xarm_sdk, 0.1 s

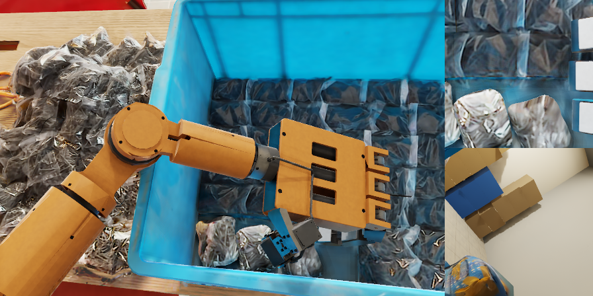R 326 -426 123, 93 2 -37, 0 100 4, 114, tips -129 -30 147, -226 -162 112, -204 -195 108, -176 -221 95. L 491 -47 105, -22 58 -79, 71 -46 -53, 63, tips -134 57 131, -158 128 129, -132 155 128, -104 177 116. Camera 389 -72 758, 32 22 -92, 17 -97 -17
right.set_servo_cartesian([325.6, -426.0, 122.5, 173.3, 68.0, 173.9])
right.set_gripper_position(850)
right.move_thumb(-129.0, -29.9, 147.3)
right.move_index(-225.9, -162.0, 111.5)
right.move_middle(-203.9, -194.9, 107.9)
right.move_ring(-175.5, -220.5, 95.4)
left.set_servo_cartesian([491.2, -46.9, 105.0, -145.8, -18.2, 45.3])
left.set_gripper_position(441)
left.move_thumb(-133.6, 56.5, 131.2)
left.move_index(-157.7, 128.5, 128.7)
left.move_middle(-132.1, 155.2, 127.6)
left.move_ring(-104.4, 177.5, 116.3)

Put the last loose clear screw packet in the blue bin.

right.set_servo_cartesian([324.6, -424.4, 121.3, 173.3, 67.9, 173.9])
right.move_index(-225.5, -161.8, 111.9)
right.move_middle(-203.8, -194.9, 108.0)
right.move_ring(-174.9, -220.1, 96.0)
left.set_gripper_position(430)
